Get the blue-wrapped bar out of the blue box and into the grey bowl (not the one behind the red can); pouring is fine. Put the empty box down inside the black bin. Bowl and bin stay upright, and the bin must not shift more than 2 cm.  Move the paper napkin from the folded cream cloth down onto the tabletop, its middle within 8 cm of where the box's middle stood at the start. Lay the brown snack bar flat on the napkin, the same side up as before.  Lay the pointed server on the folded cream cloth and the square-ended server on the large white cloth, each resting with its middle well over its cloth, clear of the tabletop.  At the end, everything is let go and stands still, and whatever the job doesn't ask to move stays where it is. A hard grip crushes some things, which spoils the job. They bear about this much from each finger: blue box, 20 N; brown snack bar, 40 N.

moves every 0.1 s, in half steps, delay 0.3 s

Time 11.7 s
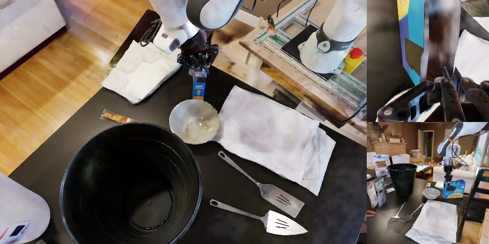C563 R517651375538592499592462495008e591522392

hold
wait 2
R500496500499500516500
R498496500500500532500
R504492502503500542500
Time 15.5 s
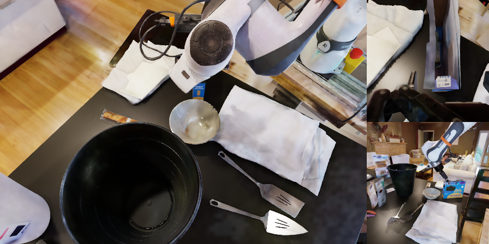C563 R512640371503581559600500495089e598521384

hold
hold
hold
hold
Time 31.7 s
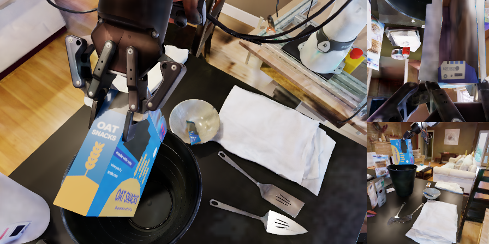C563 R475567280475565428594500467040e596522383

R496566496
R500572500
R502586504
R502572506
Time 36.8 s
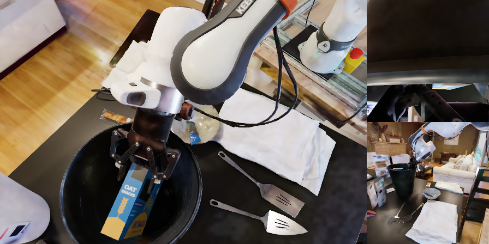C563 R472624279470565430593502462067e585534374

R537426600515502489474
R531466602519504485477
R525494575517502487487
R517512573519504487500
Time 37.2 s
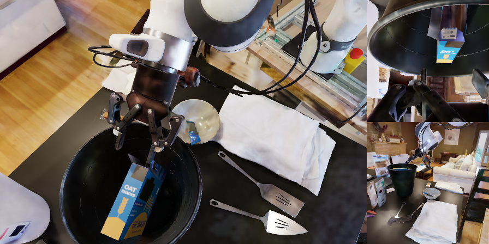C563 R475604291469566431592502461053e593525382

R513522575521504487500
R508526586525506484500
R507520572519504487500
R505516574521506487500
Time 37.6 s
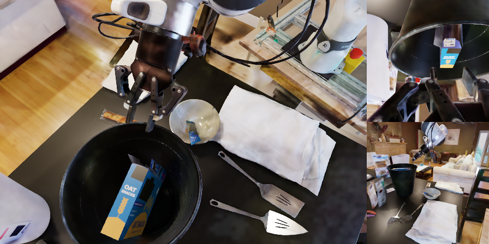C563 R477603304471573438591500458040e597520388

R505516578521506487500
R504518588525506486500
R505514572519504489500
R503518576521506489500
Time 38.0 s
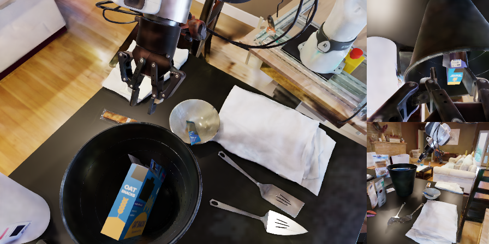C563 R477606316474580446589498454040e599519391

R503522580521506487500
R502526588525508486500
R501520574521506489500
R499524574521506489500
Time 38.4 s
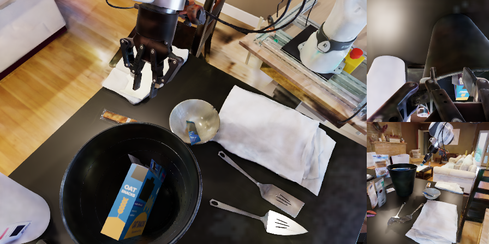C563 R477609328477586455587497451040e599518393

R499532576521506487500
R498540586523506486500
R495534573519506489500
R493544571521506491500
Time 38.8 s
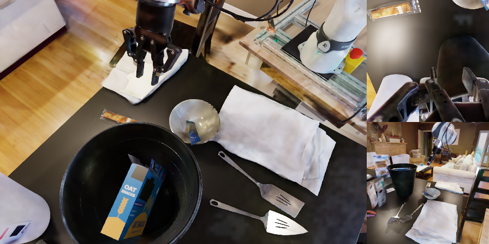C563 R477613339481591463585496447040e599518394

R491554571521506489500
R489564575523506488500
R486556563519504491500
R484562561519504491500
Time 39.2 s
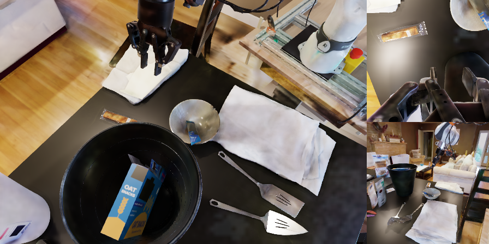C563 R478618350485594471583496444040e598518395

R484568559519504491500
R484576563521506491500
R483566553519504491500
R483570551518504493500
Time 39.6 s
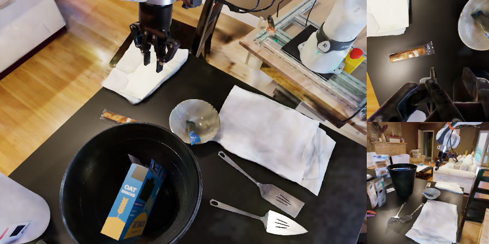C563 R478627359489597477581496442040e595520394

R481574549518504493500
R479582553518504495500
R477572546516502497500
R475576546516502497500
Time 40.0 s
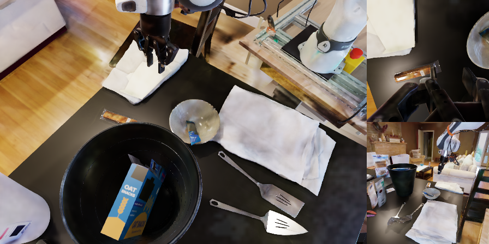C563 R479637366493598483580496440040e591522392

R475580546518502497500
R473584548518502497500
R471574542516502497500
R470568538514502497500
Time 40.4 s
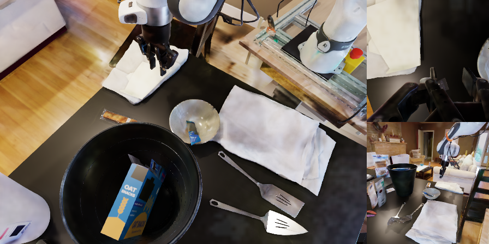C563 R479648372496599489578496437040e586526390

R468558532514500499500
R466550528512500499500
R468544524512500499500
R467540522510500499500
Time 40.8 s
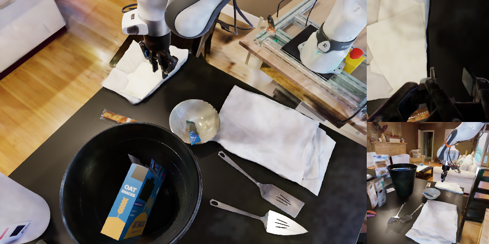C563 R480658378499600493577497436040e582530388

R469534520510500501500
R469530518508500501500
R471528516508500501500
R471526516508500501500
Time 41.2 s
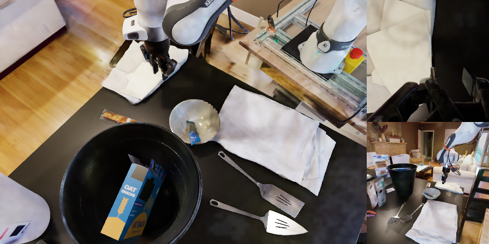C563 R479663380500600496576497435040e579532386

R471526516508500499500
R471524512508498499500
R471520510506498502500
R472514508506498502500
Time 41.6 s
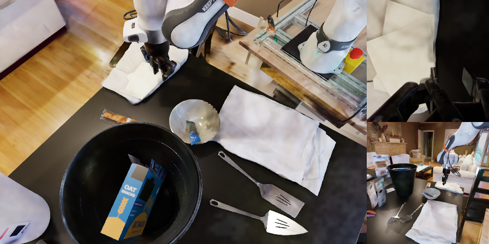C563 R479665382501600497576498435040e578534386

R474512506
R474510506
R474510506
R476510504
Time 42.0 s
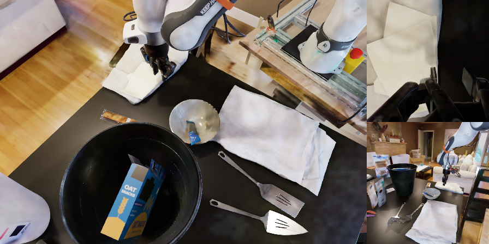C563 R479667382501600498576498435040e577535386

R484510501
R490506499
R496502498
hold
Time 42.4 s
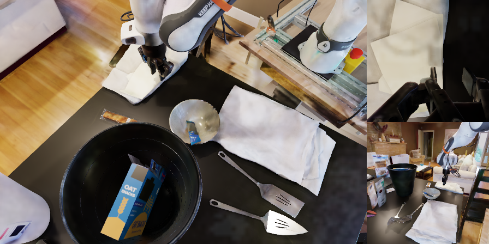C563 R476668383500600500576500435040e575536386

R502496500
R504496500
R504496500
R506496500
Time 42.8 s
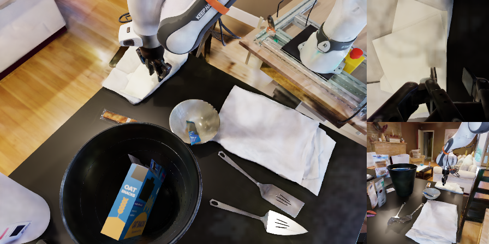C563 R475668383500600500576500435040e574537386

R506496500
R506496500
R506496500
R506496500
R506496500
R506496500
R506498500
R506498500
R506500500
R504500500
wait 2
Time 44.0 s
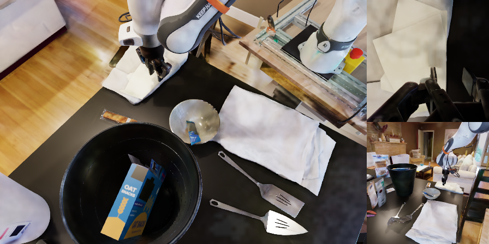C563 R475668383500600500576500435040e574537386

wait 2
R498524500
R498548502500496500500
R496560502
R490566505
R484560507
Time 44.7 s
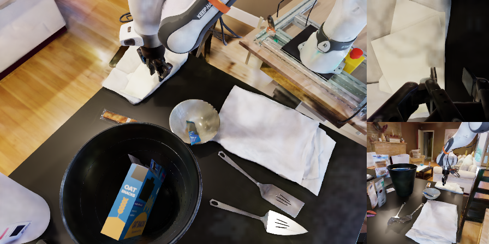C563 R476669383501600500576500435040e574537386

R482550505
R480542503
R480538501
R478530499
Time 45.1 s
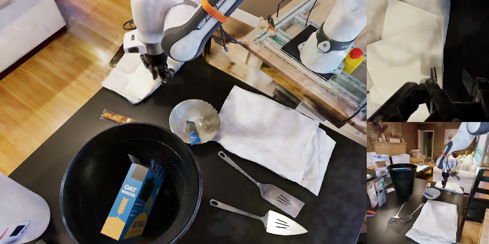C563 R478676383501600501577500436040e572539385

R478524499
R478520499496496502460
R478520499496496502460
R478520499496496502463
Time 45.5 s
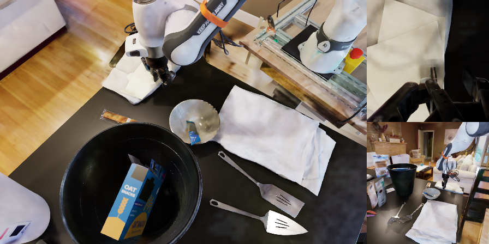C563 R478678383501600502577500436040e571541385

R484520497496498500473
R492520495498498500484
R496518496500500498492
R496516496500500498492
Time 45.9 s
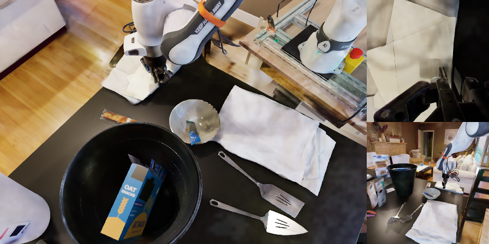C563 R476678384500600500578500437009e570541385

R496514496500500500492
R498512496
R498512498
R498512498
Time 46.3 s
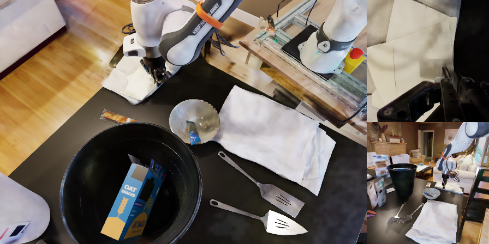C563 R475679384500600500578500437009e570542385

R498512498
R502490496
R504470494
R507450489
R513430489
R515436491
R520446497
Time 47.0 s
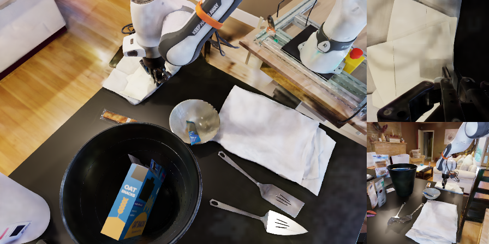C563 R475678383499600500578500437009e570542385

R522462505
R525476508506502496492
R525480510506500496492
R525482510506500496492
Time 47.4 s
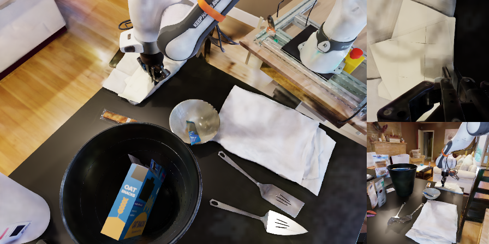C563 R474673381498600498578500438009e572540386

R520480507
R514482503
R508488501
R504496502
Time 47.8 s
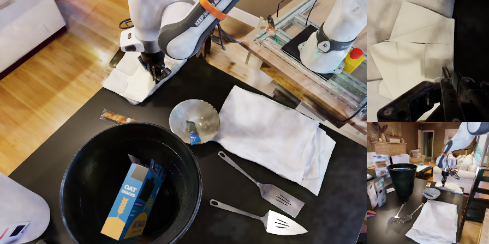C563 R476672382500600500578500438009e573538386

hold
R498504502
R496504500
R494504498
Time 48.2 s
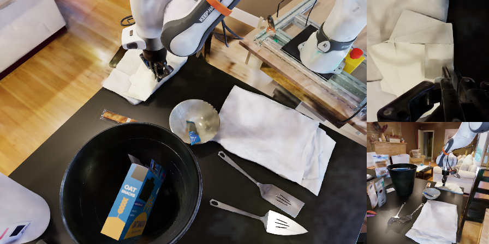C563 R477670382500600500578500438009e574537386

R494504498
R494504498
R494504498
R494504498
R494504498
R494504498
R494504498
R494504498
R494502498
R494502498
R496500500
R496500500
hold
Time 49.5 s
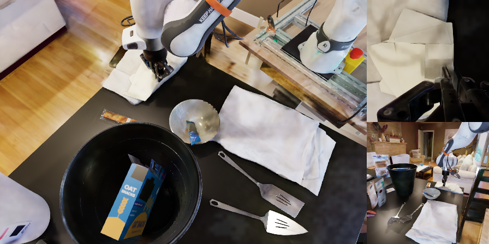C563 R477670382500600500578500438009e574537386

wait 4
R530498498
R560498496
R566496496
R590492492
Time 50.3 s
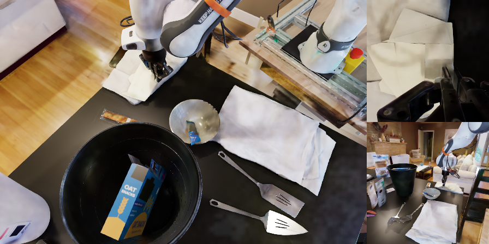C563 R477670382500600500578500438009e574537385

R604486489
R594482492
R602486493
R608490495
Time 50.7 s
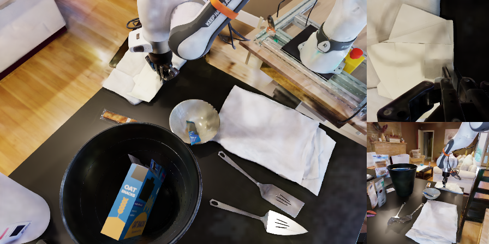C563 R484672381501600501578500438009e577534386

R590492498
R596498498
R602504495
R606510495
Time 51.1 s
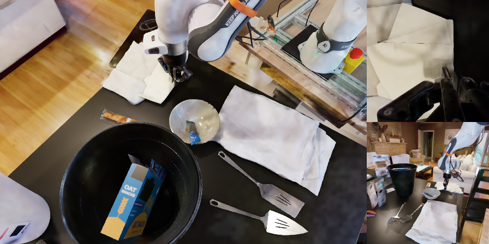C563 R495673380501600501578500438009e582530386

R604510493
R590506494
R576506495
R562504498
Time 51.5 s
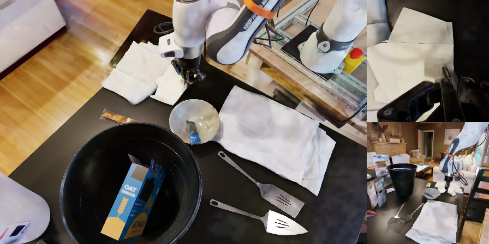C563 R506676379501600501578500438009e586527387

R554504498
R546502497
R540502495
R536502496
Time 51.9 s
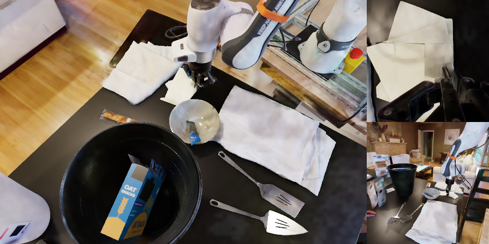C563 R513679379501600502579501438009e587526387

R532504496496504500492
R532506496496504500492
R530506498
R524504500
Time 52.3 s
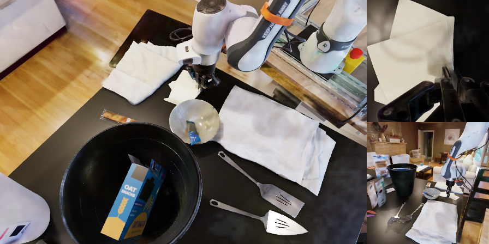C563 R516681379501600502579501439009e588526386

R520502503
R516500503496502502526
R516500503496502502526
R516500505498502500525
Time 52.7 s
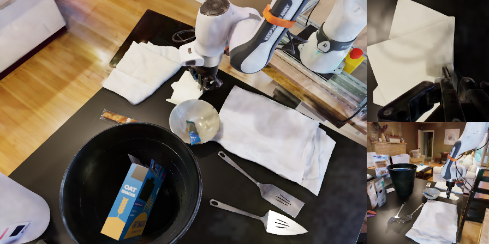C563 R518682378501600501579500438009e588526386

R514498505498500500515
R510496503498500500505
R508494501
R506494502
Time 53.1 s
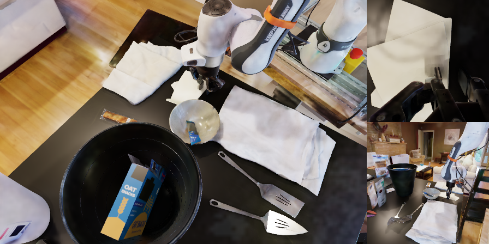C563 R519683378500600501578500437035e588526386

R504494500
R500494498
R498496498
R498498498
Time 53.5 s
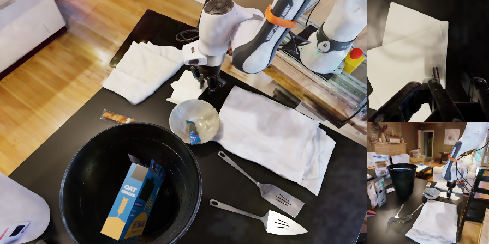C563 R520683379500600500578500437034e588526386

hold
hold
hold
hold
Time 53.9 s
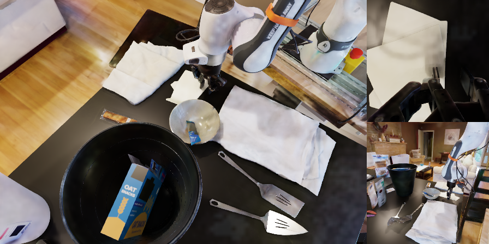C563 R520682379500600500578500437034e589525387

hold
R494456498500502500500
R488412495500506500500
R465398484498522500516
R444396472496536500516
R429420463496544500513
R419444463500548500500
R438474476504536500500
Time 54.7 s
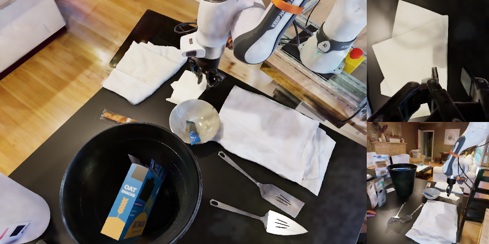C563 R516671377499600497572499431047e594521390

R434484476504538500500
R428488475504542498500
R439494480506534498500
R428494473504536498500
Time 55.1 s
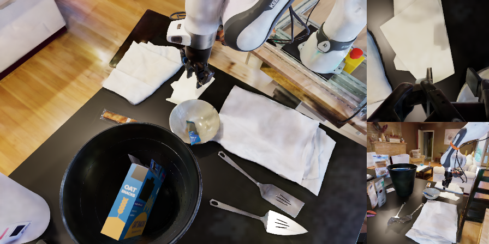C563 R507662372496600494559497419050e596520392

R420496467504542498500
R432500472504534498500
R424502469504536500500
R416504468502540500500
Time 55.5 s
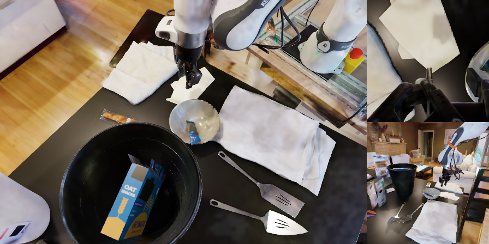C563 R498658369495600493542496409050e593522389

R428506471504536498500
R420510467504538498500
R411512464504540498500
R420516467504536500500
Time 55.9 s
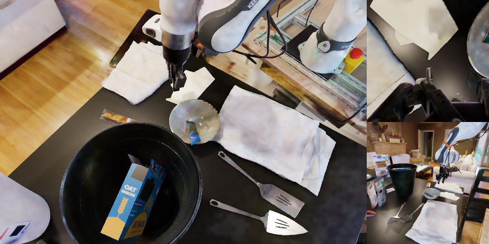C563 R489656365493599493526495403050e590525386

R411522464504536500500
R407526462504538500500
R409528464504536498500
R403532462502536498500
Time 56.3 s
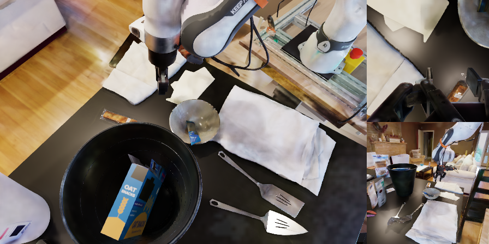C563 R479655360491599492509493401050e585530381

R401536462502536498500
R401538464502534498500
R422536473504526498500
R430536475504524498500
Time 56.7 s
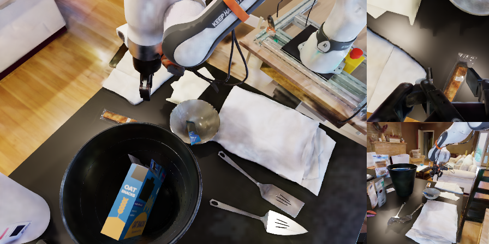C563 R467656355489599492492491401050e579537377

R438534476504522498500
R442530476504520498500
R448528477504518498500
R457528481504516498500
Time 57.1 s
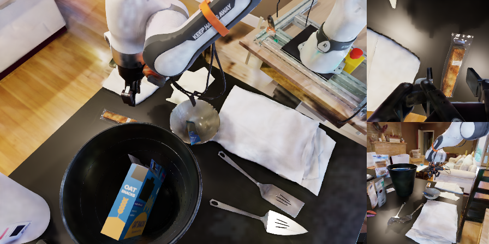C563 R458659352488599493480490402050e574545374

R463528482504514498500
R467526486504512498500
R469526486504512498500
R471524486504512498500
